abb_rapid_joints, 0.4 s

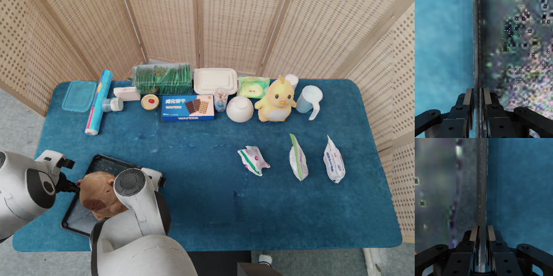R joints 72 23 -15 -133 32 152 -3, 279 180 35, -12 9 -99, -23 -97 -6, 7. L joints 26 9 5 -154 -9 160 8, 336 455 38, -3 -6 -100, -23 -97 6, 8. Camera 242 -30 869, 35 2 -94, 4 -100 0
T_ROB_R: MoveAbsJ [71.5,22.9,-14.7,-132.9,32.1,152.0,-3.1], vmax, fine, tool0;
T_ROB_R: g_MoveTo 7.1;
T_ROB_L: MoveAbsJ [26.0,9.4,5.2,-154.4,-8.6,160.5,7.7], vmax, fine, tool0;
T_ROB_L: g_MoveTo 8.4;

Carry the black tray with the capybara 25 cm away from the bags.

T_ROB_R: MoveAbsJ [71.1,23.8,-14.1,-132.1,33.0,152.6,-3.9], vmax, fine, tool0;
T_ROB_R: g_MoveTo 0.0;
T_ROB_L: MoveAbsJ [26.6,10.7,5.1,-153.9,-9.6,161.1,8.8], vmax, fine, tool0;
T_ROB_L: g_MoveTo 0.0;
